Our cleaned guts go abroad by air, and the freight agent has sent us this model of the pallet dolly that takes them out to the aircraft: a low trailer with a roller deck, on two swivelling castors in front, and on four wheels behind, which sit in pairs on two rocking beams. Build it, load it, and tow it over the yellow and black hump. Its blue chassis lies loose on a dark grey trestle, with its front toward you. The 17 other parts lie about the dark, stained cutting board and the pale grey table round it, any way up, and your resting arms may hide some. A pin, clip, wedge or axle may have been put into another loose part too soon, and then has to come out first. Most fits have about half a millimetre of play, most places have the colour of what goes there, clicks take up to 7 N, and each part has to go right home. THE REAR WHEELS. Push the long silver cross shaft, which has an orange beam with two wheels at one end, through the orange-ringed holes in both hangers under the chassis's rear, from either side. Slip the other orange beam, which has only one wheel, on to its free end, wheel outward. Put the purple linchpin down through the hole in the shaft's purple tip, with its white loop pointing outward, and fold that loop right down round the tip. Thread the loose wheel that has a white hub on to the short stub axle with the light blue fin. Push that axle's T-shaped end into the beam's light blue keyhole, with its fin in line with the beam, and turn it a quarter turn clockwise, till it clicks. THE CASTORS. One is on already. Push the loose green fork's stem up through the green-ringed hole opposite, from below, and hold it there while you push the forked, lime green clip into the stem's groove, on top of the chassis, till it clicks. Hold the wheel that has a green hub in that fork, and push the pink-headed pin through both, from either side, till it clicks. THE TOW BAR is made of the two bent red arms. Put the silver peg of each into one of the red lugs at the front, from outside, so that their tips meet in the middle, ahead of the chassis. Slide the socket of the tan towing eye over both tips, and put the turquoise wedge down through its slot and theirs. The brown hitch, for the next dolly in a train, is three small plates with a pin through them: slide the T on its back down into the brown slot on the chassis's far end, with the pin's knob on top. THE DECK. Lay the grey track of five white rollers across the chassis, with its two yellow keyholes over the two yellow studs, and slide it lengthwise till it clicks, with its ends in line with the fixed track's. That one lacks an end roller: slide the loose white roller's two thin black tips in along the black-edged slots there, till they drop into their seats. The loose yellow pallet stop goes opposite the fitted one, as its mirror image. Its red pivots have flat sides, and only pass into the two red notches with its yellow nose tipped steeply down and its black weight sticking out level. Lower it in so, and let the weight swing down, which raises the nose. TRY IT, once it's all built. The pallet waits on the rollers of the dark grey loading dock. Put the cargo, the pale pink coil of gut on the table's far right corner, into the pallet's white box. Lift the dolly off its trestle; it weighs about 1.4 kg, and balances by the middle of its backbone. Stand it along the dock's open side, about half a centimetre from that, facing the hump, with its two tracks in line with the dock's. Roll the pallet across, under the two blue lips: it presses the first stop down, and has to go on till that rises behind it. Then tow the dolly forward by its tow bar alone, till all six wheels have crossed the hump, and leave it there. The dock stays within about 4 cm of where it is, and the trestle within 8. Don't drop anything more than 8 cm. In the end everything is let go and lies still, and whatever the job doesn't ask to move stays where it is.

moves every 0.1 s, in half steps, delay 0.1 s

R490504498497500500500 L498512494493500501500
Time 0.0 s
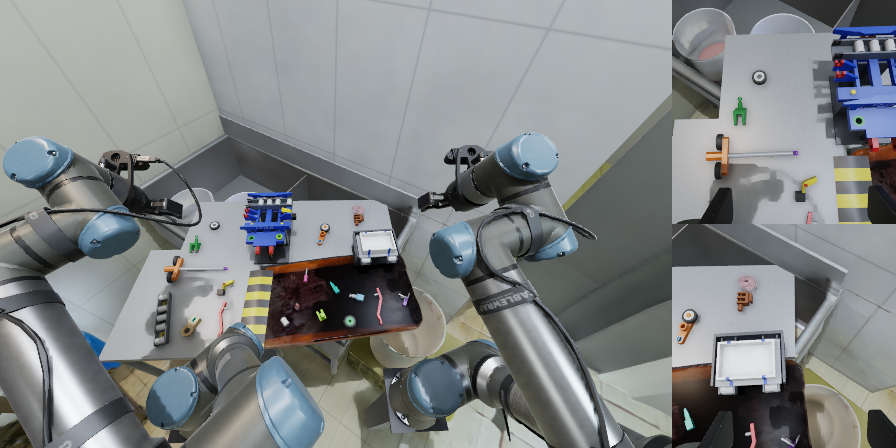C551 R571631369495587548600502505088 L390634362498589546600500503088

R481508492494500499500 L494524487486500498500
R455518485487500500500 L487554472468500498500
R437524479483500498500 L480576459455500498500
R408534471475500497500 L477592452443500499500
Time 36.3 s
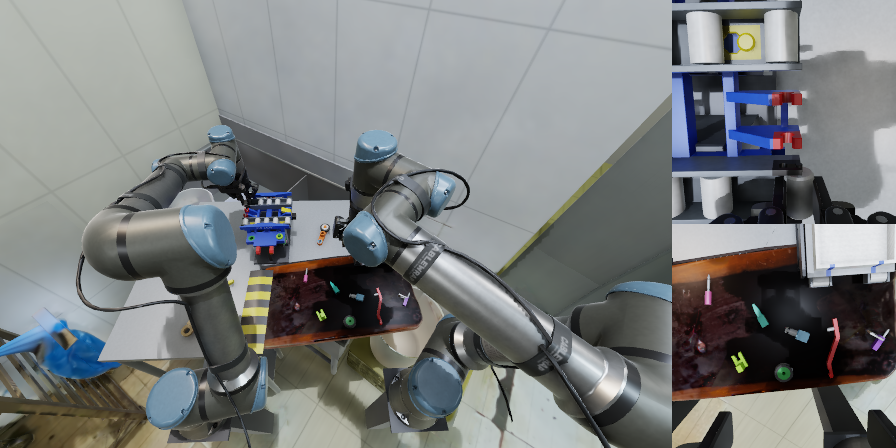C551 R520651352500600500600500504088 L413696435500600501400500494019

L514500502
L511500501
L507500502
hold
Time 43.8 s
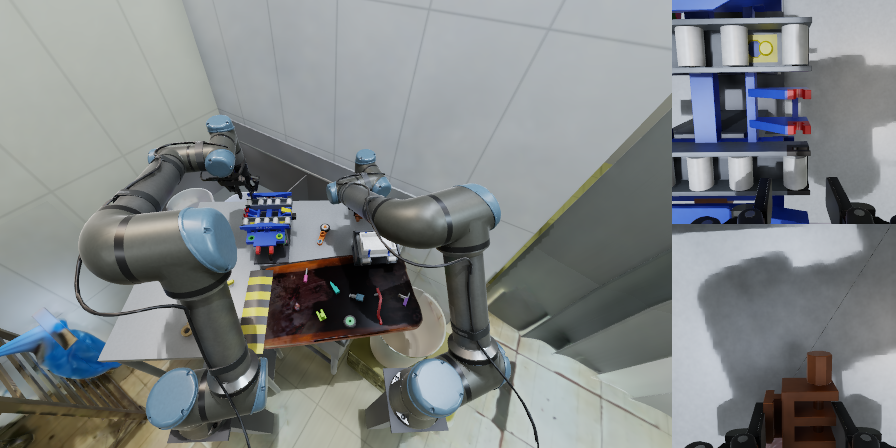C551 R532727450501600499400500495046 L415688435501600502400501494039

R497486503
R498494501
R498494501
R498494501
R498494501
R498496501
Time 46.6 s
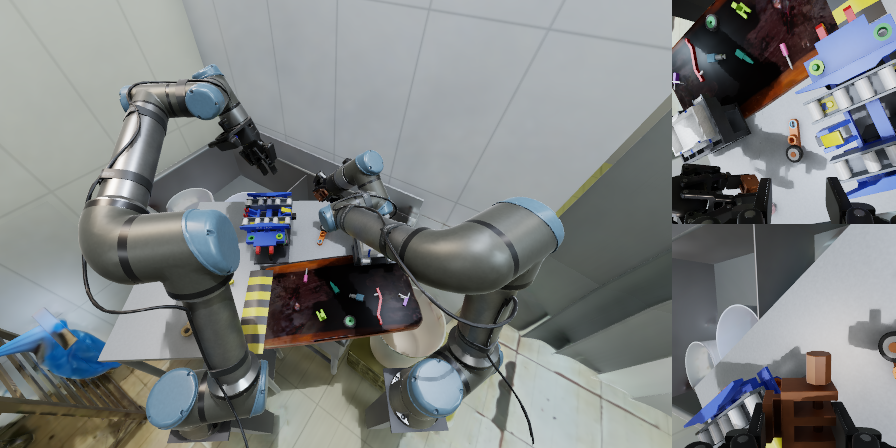C551 R484678430446575539571565473046 L448647423539591483416542535039

R435454473576414485490
R433456471578418486490
R432456470581420486490
R428460471586426485490
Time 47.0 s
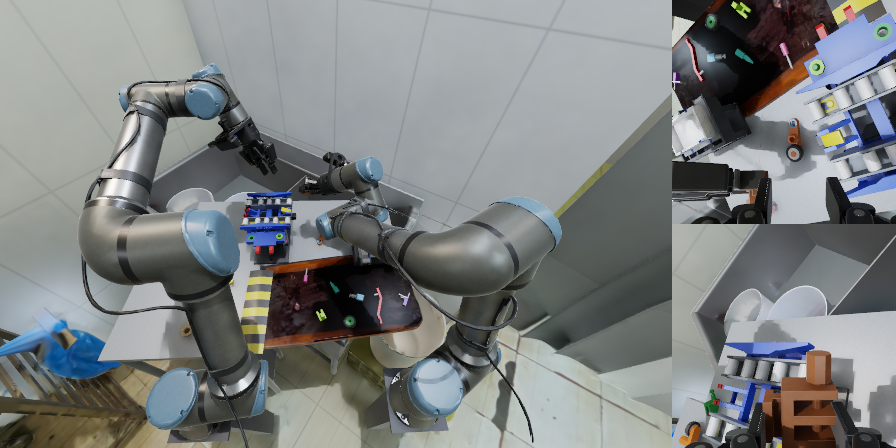C551 R473670426433562540574557536045 L448646422539591484416542535039

R423462472588428485490
R422466473581438486490
R422472476574446490490
R436480484549466494490
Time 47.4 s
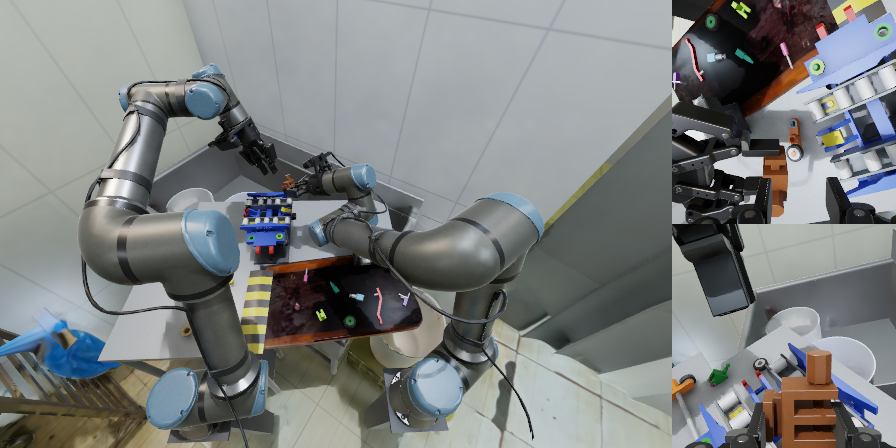C551 R458661421419545537547512588045 L448646422539591484417542535039

R451492490527482496490
R476500496509496498490
R492504499
R501506502
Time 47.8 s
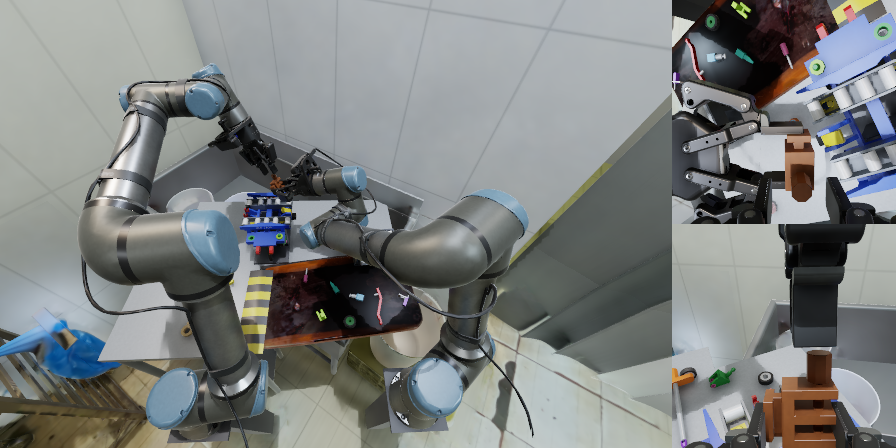C551 R451659419417542536540500592045 L448646422539591484417542535039

R501508502
R501508502
R501508502
R500504500
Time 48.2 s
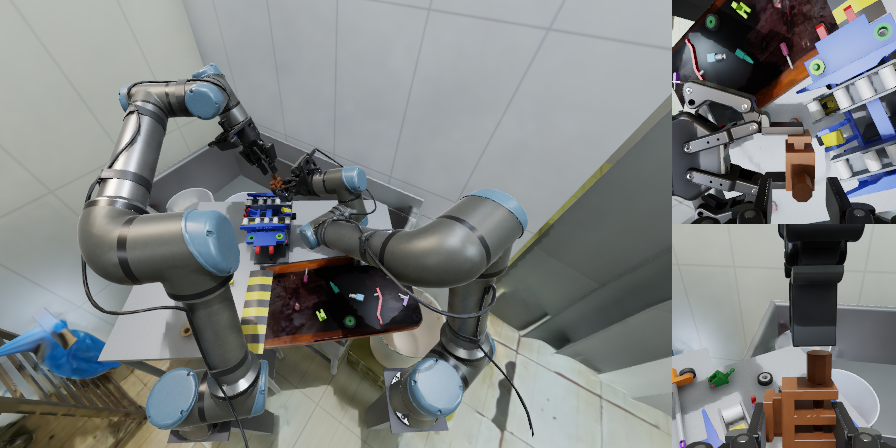C551 R451660419417542536540500592045 L448646422539591484417542535039

hold
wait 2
L503508500
L504518499
L510532497
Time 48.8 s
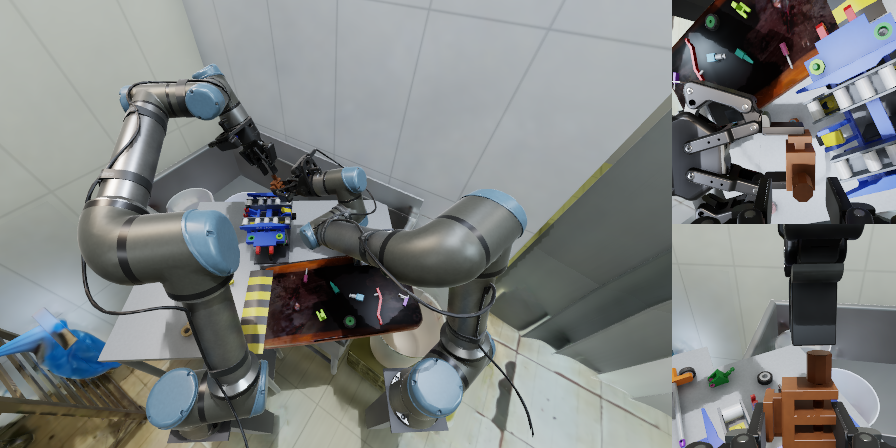C551 R452660419417542536540500592045 L448647422539591484417542535039

L512540496
L513538494
L512532496
L509520495
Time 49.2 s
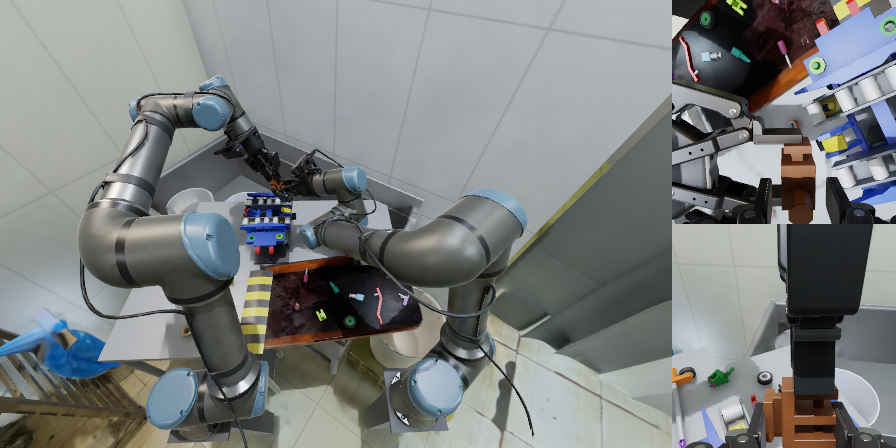C551 R452660419417542536540500592045 L450654422539591484417542535039

L506512498
L502504499
hold
L500502500500500500461
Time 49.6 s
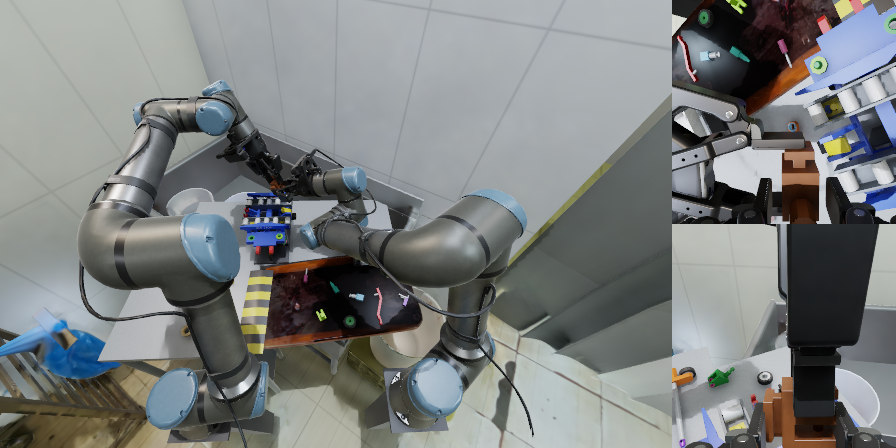C551 R452660419417542536540500592045 L451656421539591484417542535039

L500500500500500500461
L500500500500500500462
L500500500500500500476
L500500500500500500476
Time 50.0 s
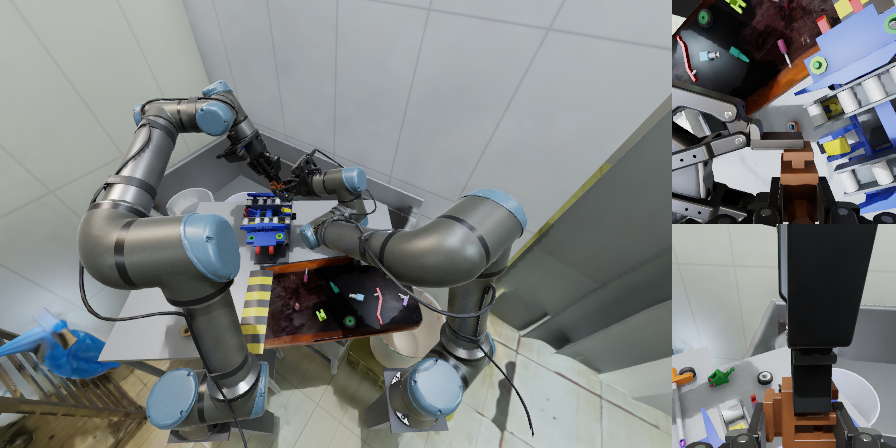C551 R452660419417542536540500592046 L451656421539591484417542536024

L500500500500500500476
R502500499500500500520
R502500499500500500520
R502500499499500498520
R501498502500500500513
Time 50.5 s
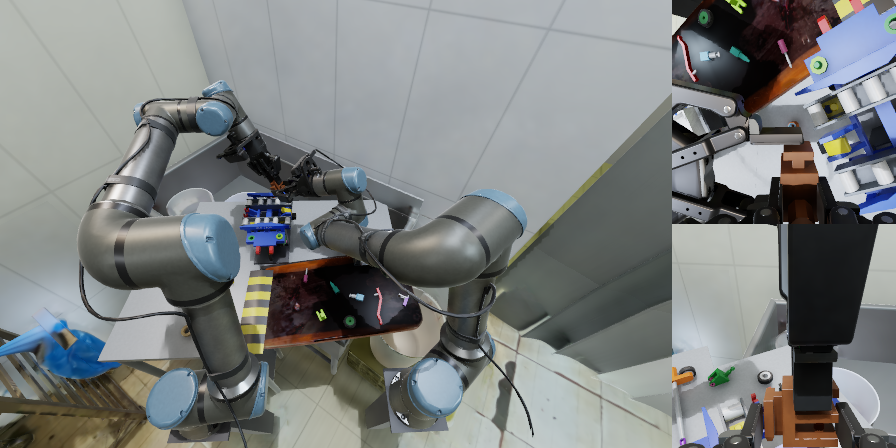C551 R452661419417542536540500592064 L451656421539591484417542536024

R510492497
R518486493
R536482484
R546478481
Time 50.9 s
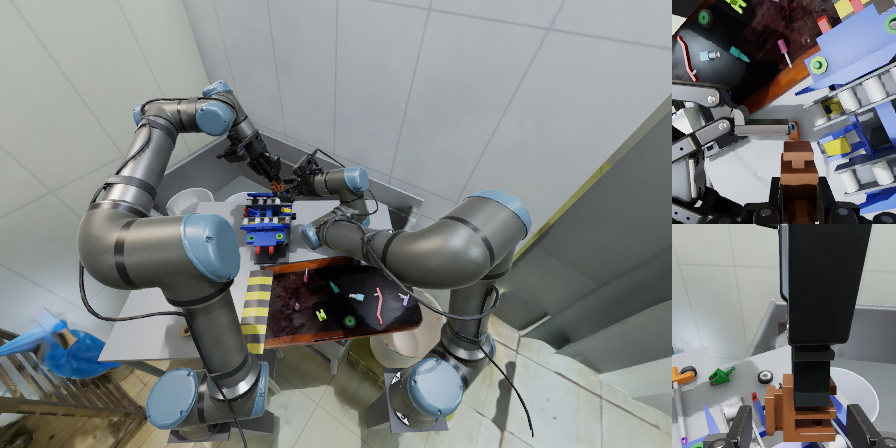C551 R454659418417542536540500592065 L451656421539591484417542536024

R545478482
R533484487
R518492493
R509498498
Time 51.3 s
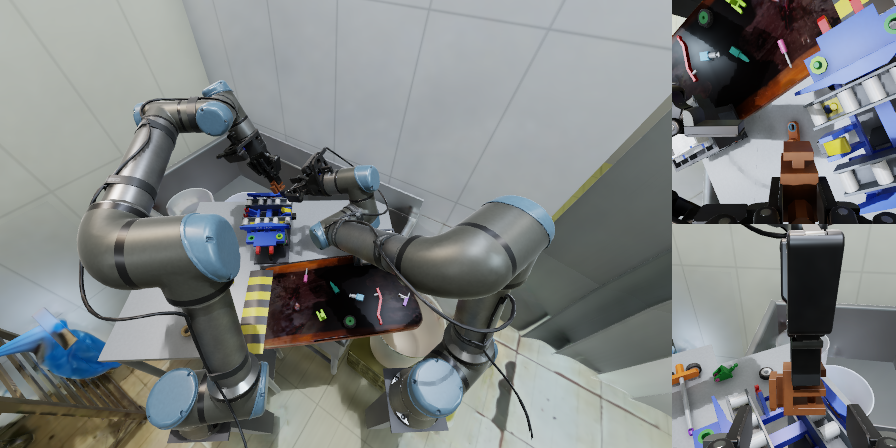C551 R460655416417542536540500592065 L451656421539591484417542536024

hold
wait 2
R510494497 L500500516
R521484494 L500502528
R546466486 L500510567498496507490
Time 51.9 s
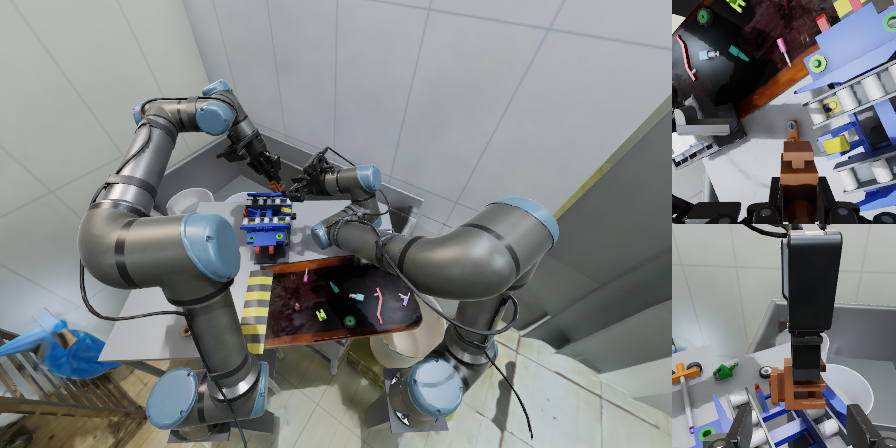C551 R462654415417542536540500592065 L451656424539591484417542536024

R562454484 L498518594497492512490
R559460484 L507532627499480524490
R542474489 L513544638499472531490
R521492494 L523558641504458543490
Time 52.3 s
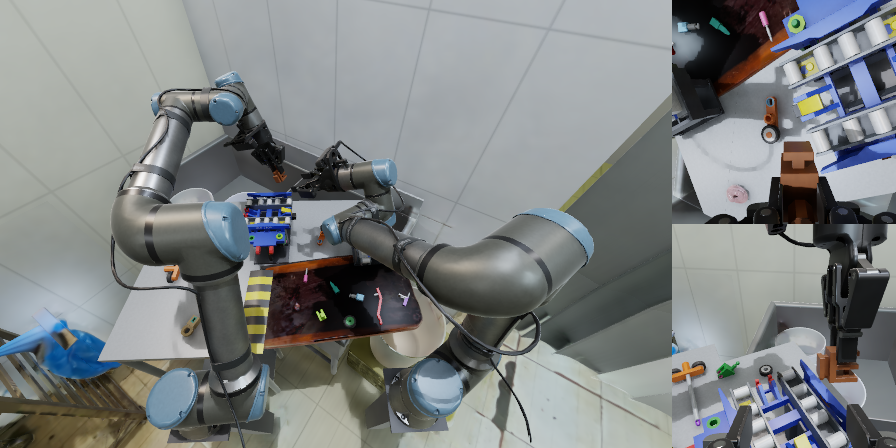C551 R472647413417542536540500592065 L452660444528595487408530526024

R509496498 L524564635508452548490
L511574596509452544490
L491578566510458535490
L452586508508476519490
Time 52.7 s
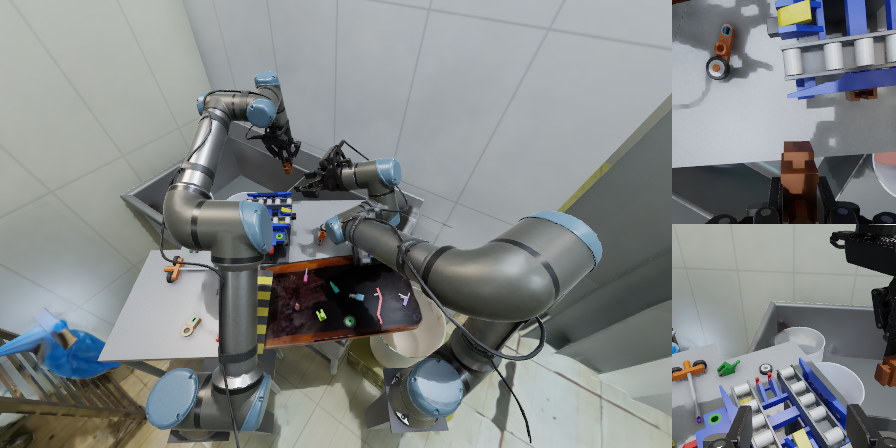C551 R473647412417542536540500592065 L454670463506600497400506502024

L426592475503490507490
L410582449
L414568451
L439548462
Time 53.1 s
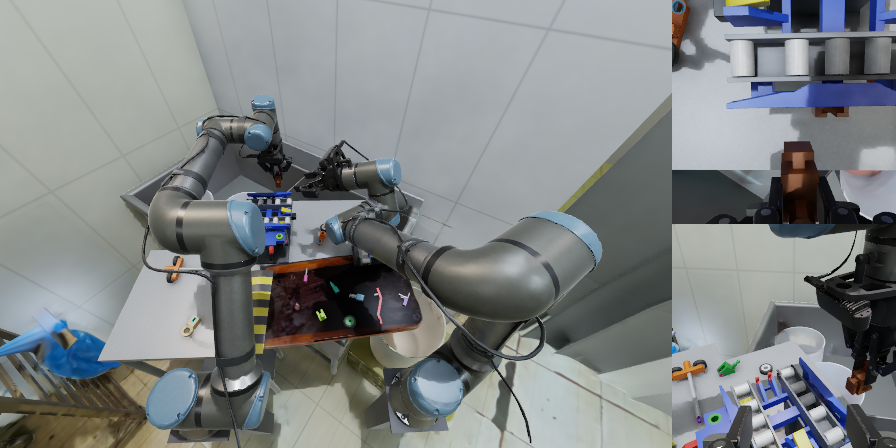C551 R473647412417542536540500592065 L441686459500600499400500494024

L459532474
L484514490
L493506495
hold
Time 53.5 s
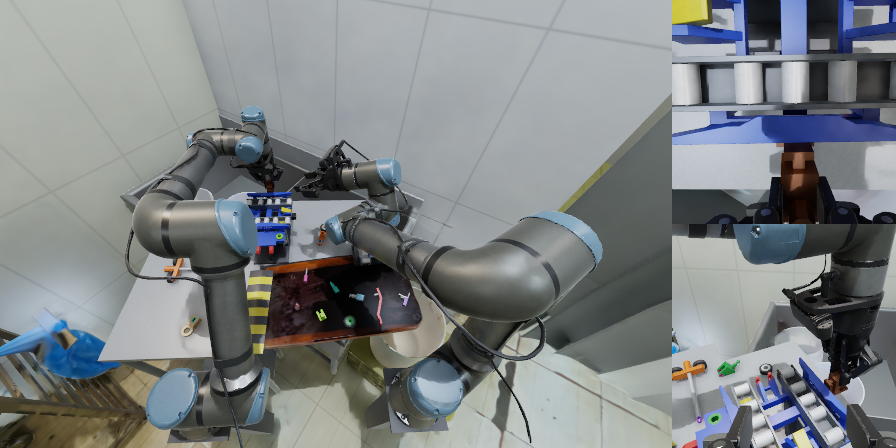C551 R473647412417542536540500592065 L434691454500600499400500494024

hold
L502506499
L502512499
L502516499502500499490
L500514500
L500512500
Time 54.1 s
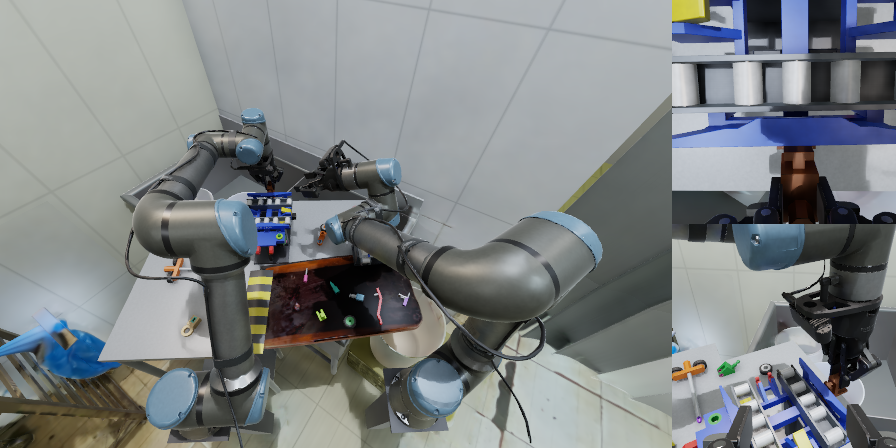C551 R473647412417542536540500592065 L434693454500600500400500494024

L500510500
L500512497
L500512497
L500506500
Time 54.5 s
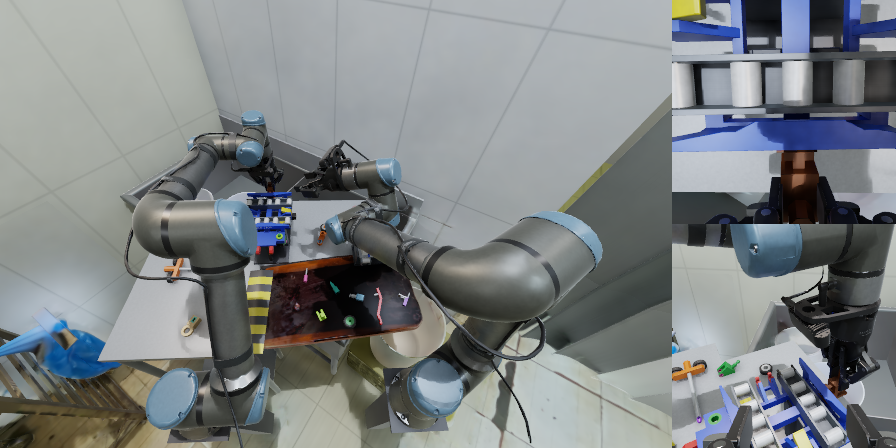C551 R473647412417542536540500592065 L434695454500600500400500494024

hold
hold
L500504500
L500504500
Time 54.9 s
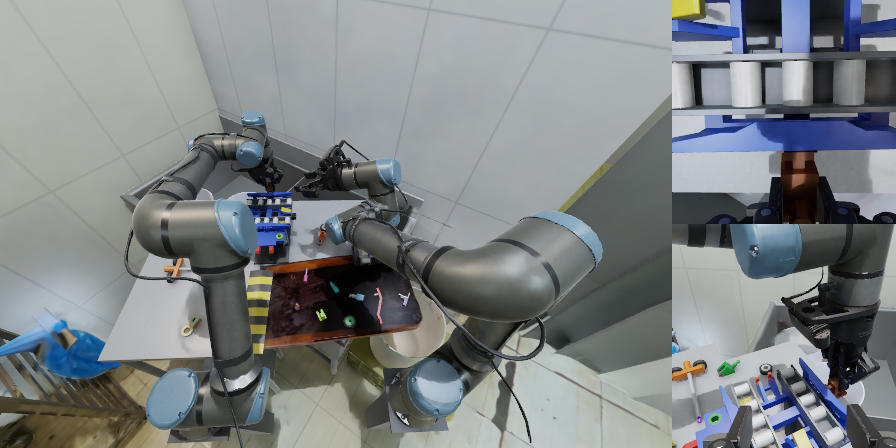C551 R473647412417542536540500592065 L434695454500600500400500494024

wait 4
L500504500
L500508500
L500514500
L500518500
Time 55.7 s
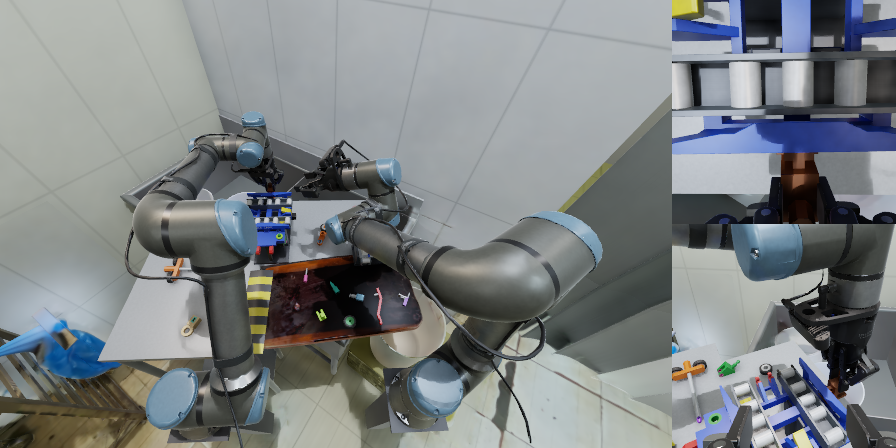C551 R473647412417542536540500592065 L434696454501600500400501494024

L500520497
L500520497
L500518497
L500516497
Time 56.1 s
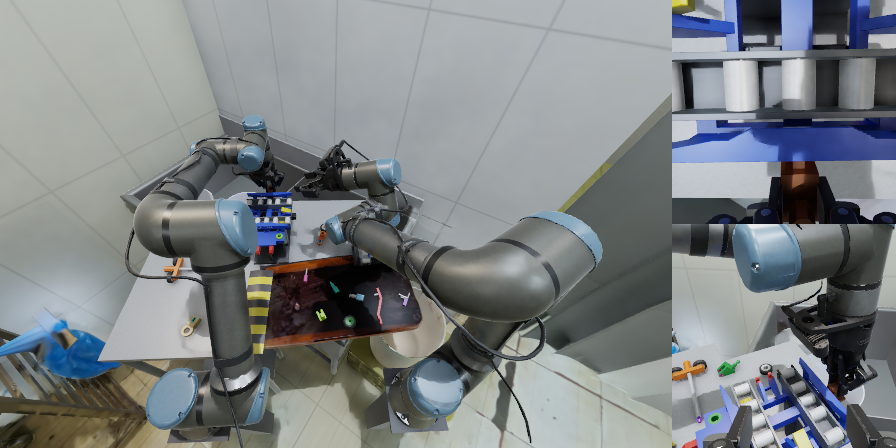C551 R473647412417542536540500592065 L434699454500600500400501494024

L500514497
L500512497
L500508497
L500506497
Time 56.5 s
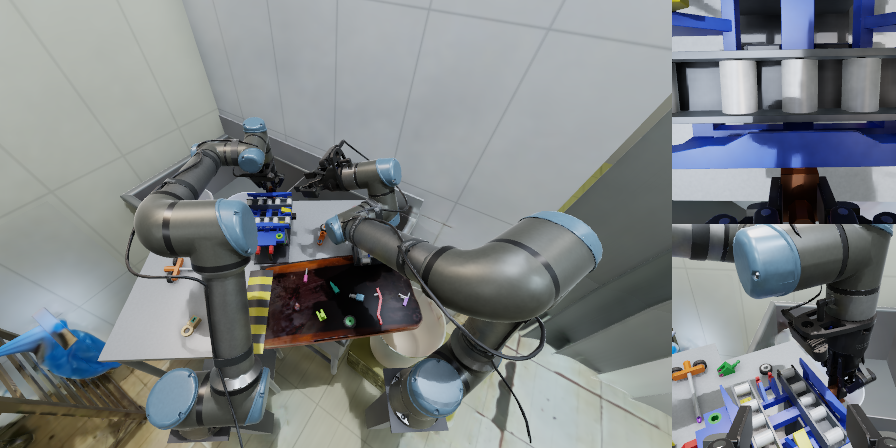C551 R473647412417542536540500592065 L434700454500600500400501494024

L500504497
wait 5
L500500500500500500520
L500500500500500500520
L500500500500500500520
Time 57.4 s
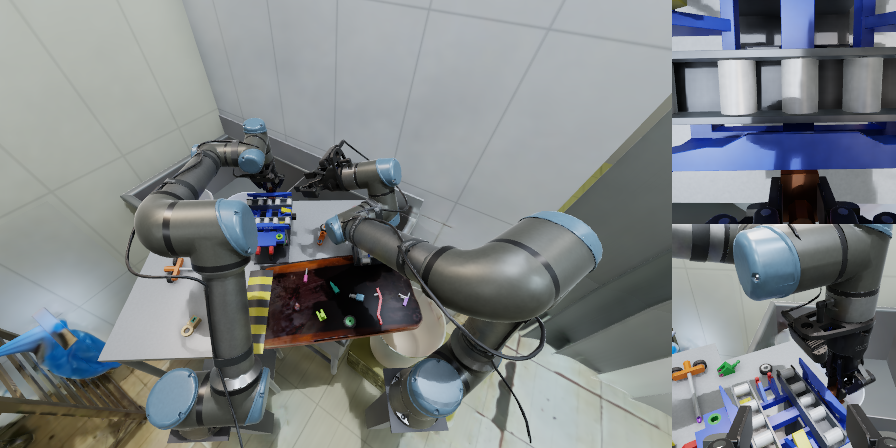C551 R473647412417542536540500592065 L434701454501600500400501494032

L500498503500500500512
L500490503
L500480503
L500464500
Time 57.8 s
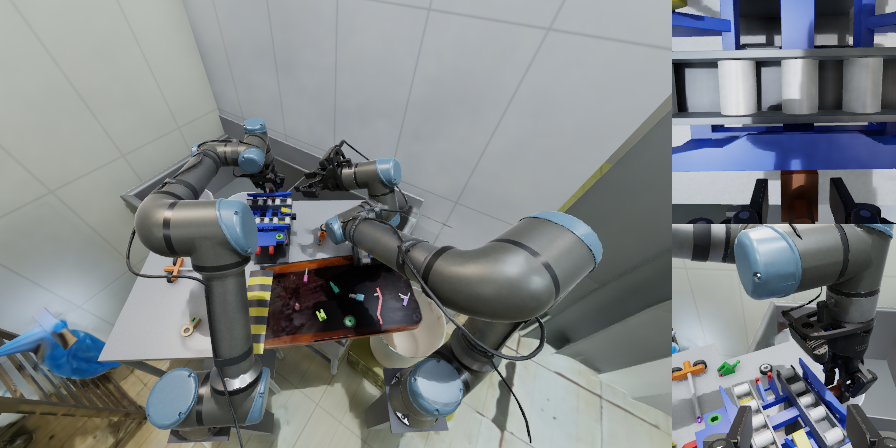C551 R473647412417542536540500592065 L434701454501600499400501494044

L500450503
L500452503
L500462503
L500478500
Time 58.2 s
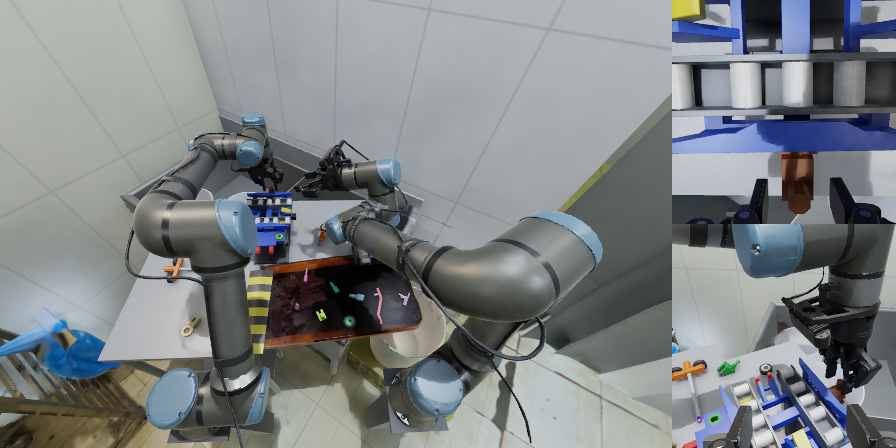C551 R473647412417542536540500592065 L434694454501600499400501494044

L500486500
L500492500
L498494501
L500494503
L500494503
L500494503
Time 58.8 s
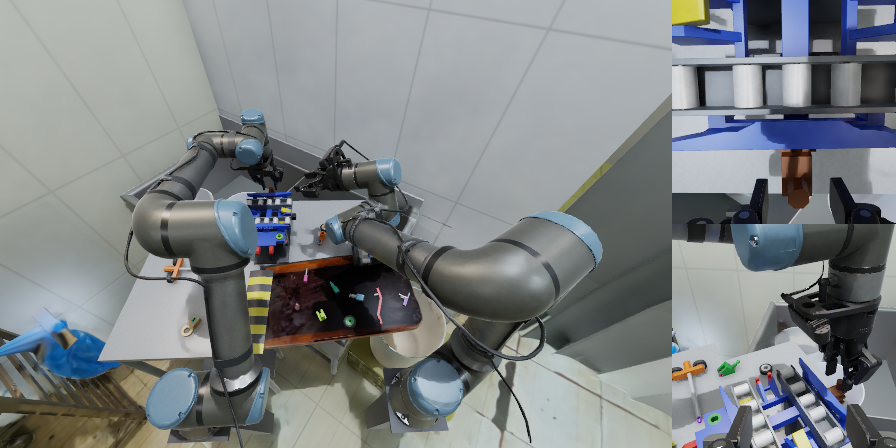C551 R473647412417542536540500592065 L434693454501600499400501494044

L500496500
hold
hold
hold
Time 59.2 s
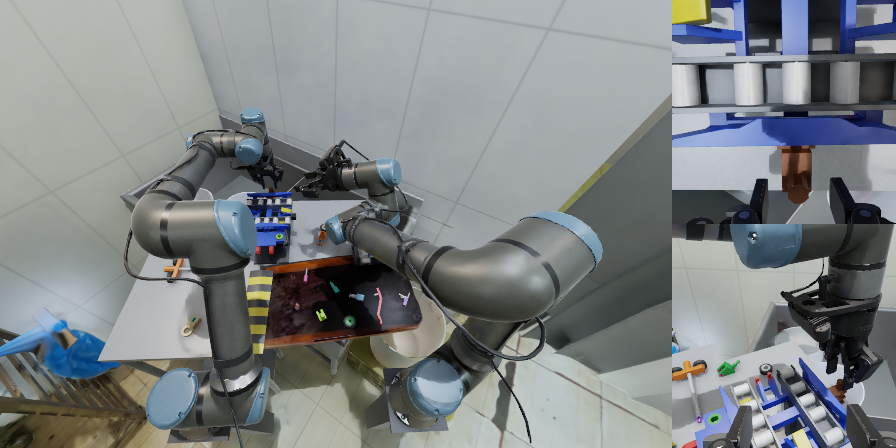C551 R473647412417542536540500592065 L434692454501600500400501494044

hold
L499488498
L497474497500498500500
L477458478501482502500
L456454458501466502500
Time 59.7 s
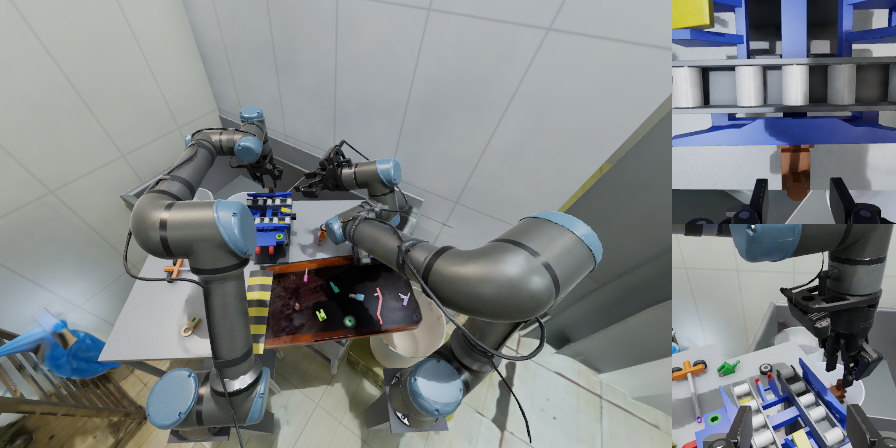C551 R473647412417542536540500592065 L434690453501600500400500493044

L424474428503448503500
L406496411503440503500
L393516399503436503492
L393522399501440502492
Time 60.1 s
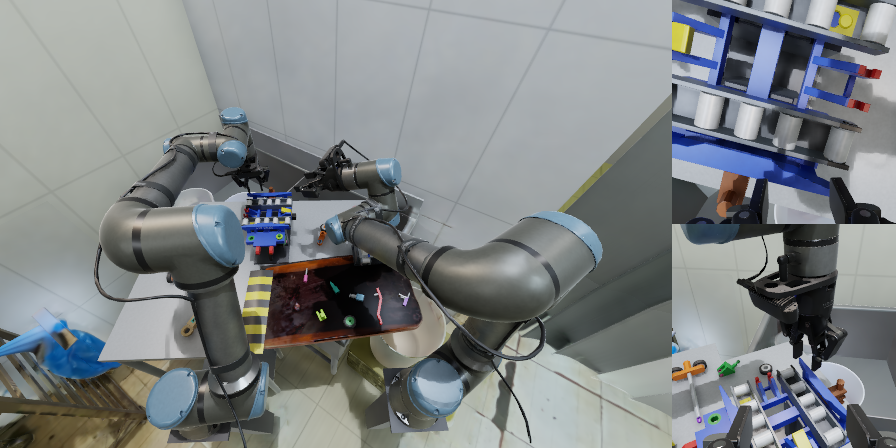C551 R473647412417542536540500592065 L420686440499600501408499462044

L395532397501442502492
L396534399501444504500
L396538399501444504500
L396540402503444503500
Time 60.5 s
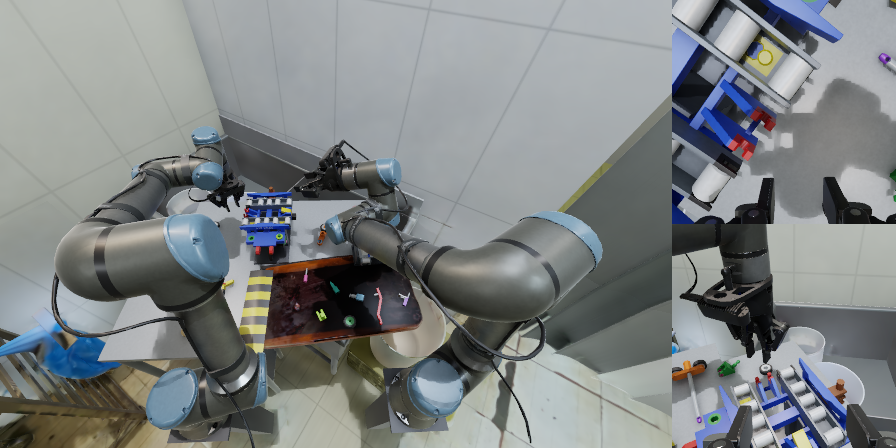C551 R473647412417542536540500592065 L401692421497600501428498431036

L397542401503444503500
L397544401503444503500
L397548401503444503500
L397552403503444503500
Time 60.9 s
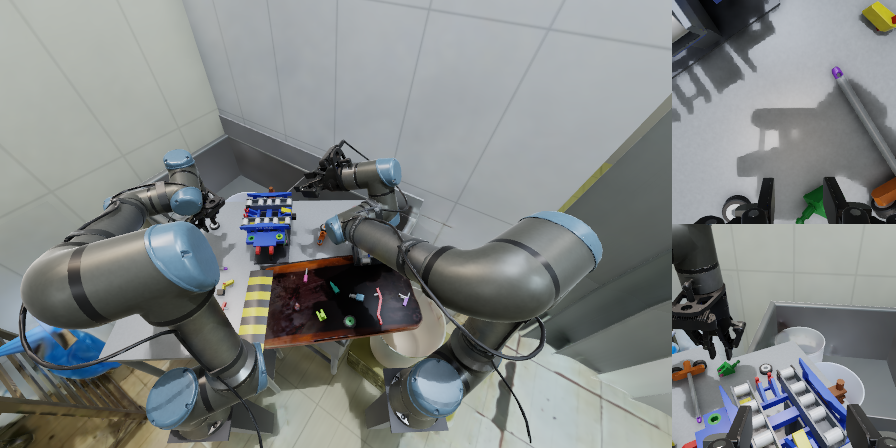C551 R473647412417542536540500592065 L380701401495600501461498408036

L401558405503444503500
L403564408503442503500
L420574426503448503500
L435580442503456503500
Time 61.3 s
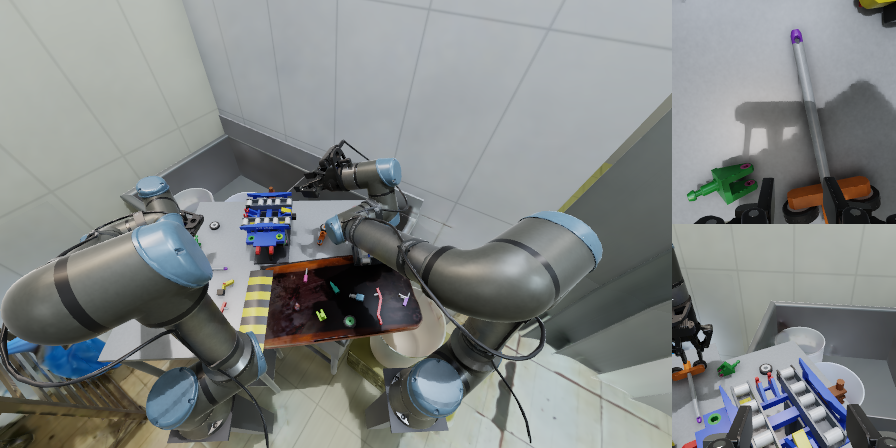C551 R473647412417542536540500592065 L364711386493600500491500400036

L465568469500476503500
L482550484498488501500
L496524498
L499512498
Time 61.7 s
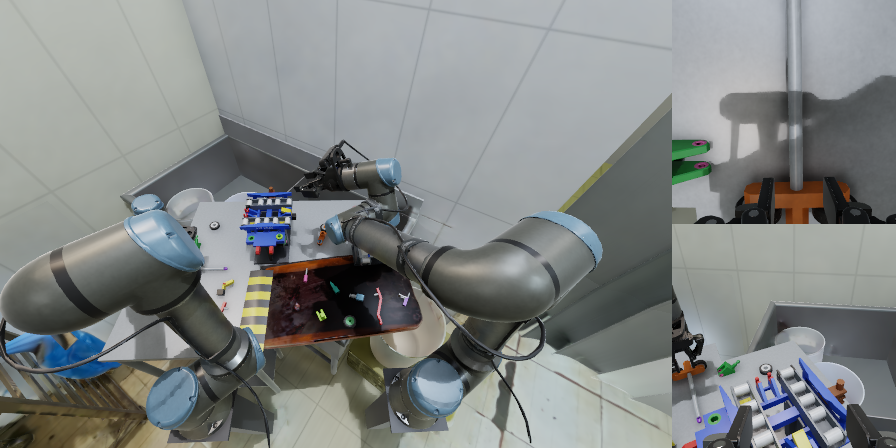C551 R473647412417542536540500592065 L357722380491600499507500400036

hold
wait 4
L500512500
L497522500502500499500
L497542500
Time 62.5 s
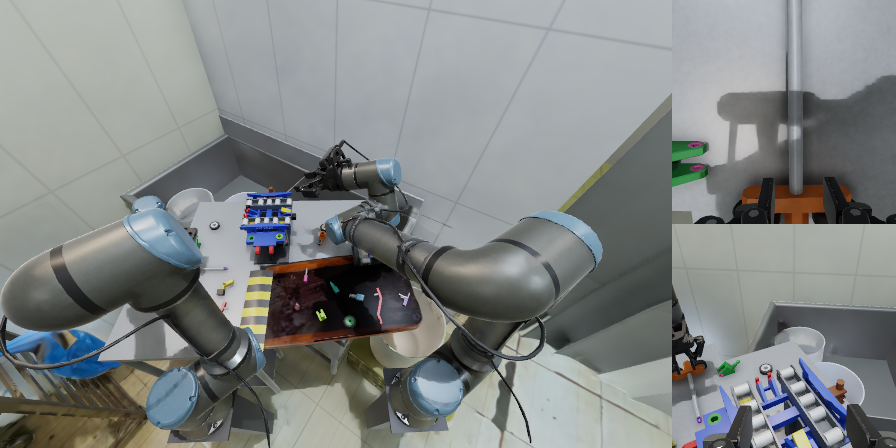C551 R473647412417542536540500592065 L357724380491600499507500400036

L497554500
L497554500
L497544500
L497526500
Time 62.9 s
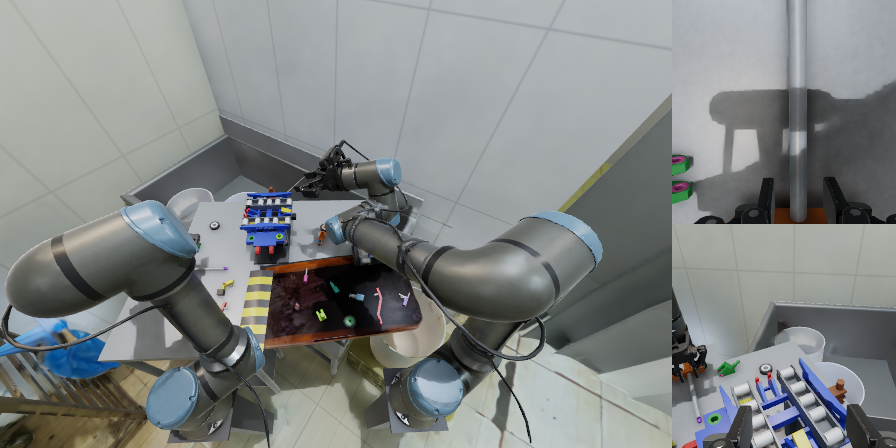C551 R473647412417542536540500592065 L357732380492600500507500400036

L500516500
L500506500
hold
L502502499502502499464
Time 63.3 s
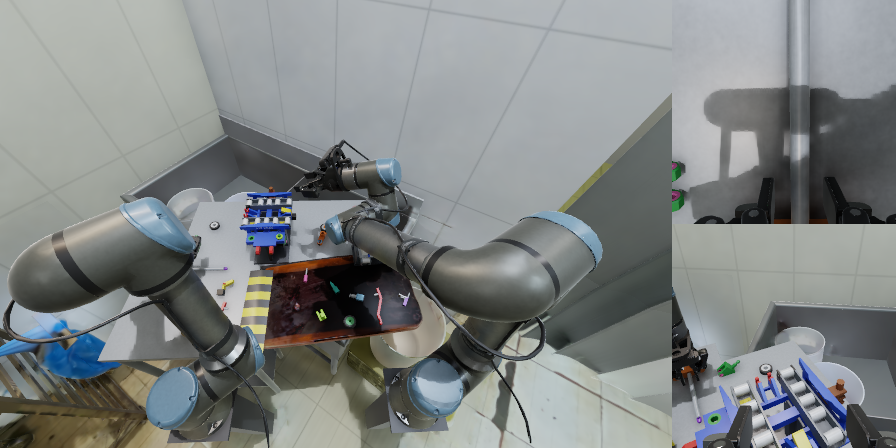C551 R473647412417542536540500592065 L356735380492600500507500400036

L502502499502502499464
L500500500502500499466
L500498503500500500482
L500498500500500500487
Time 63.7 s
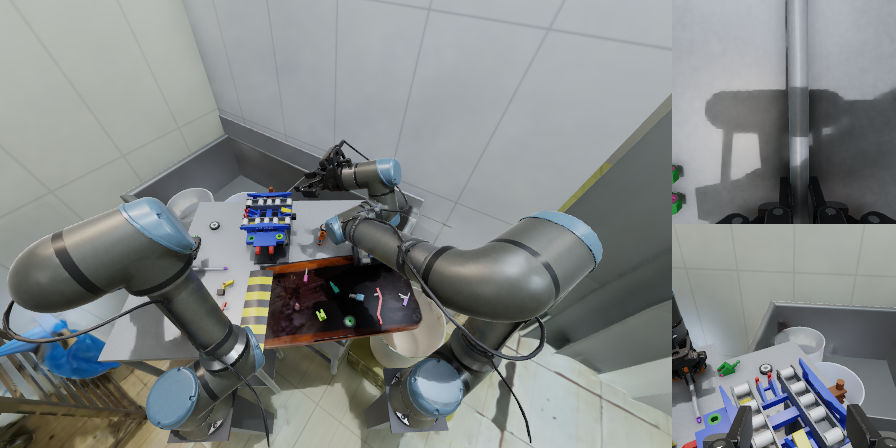C551 R473647412417542536540500592065 L356736380492600500507501400013

L500498500501500502487
L500500500501500502487
hold
hold
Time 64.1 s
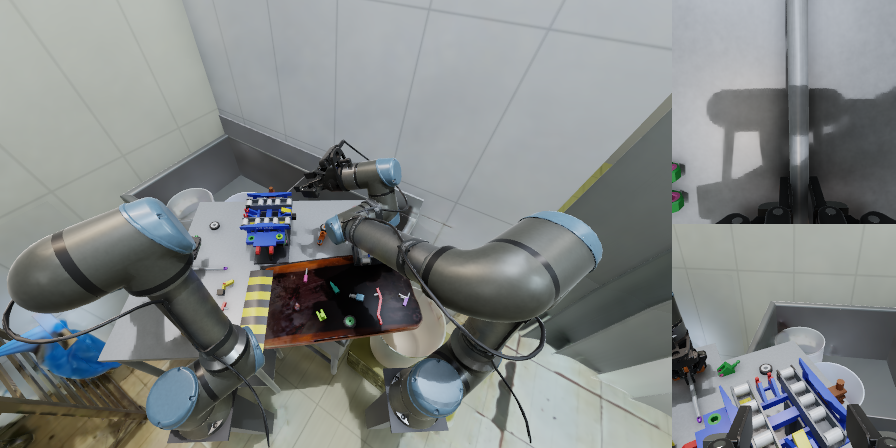C551 R473647412417542536540500592065 L356735380492600501507501400013

L500490500
L500480500
L500456500
L498442501
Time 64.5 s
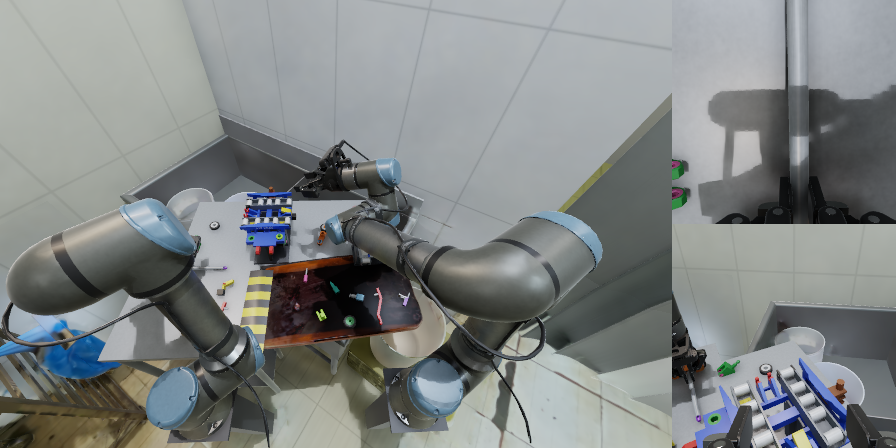C551 R473647412417542536540500592065 L357732380492600500507501400013

L498446501
L498460501
L500482500
L498490501
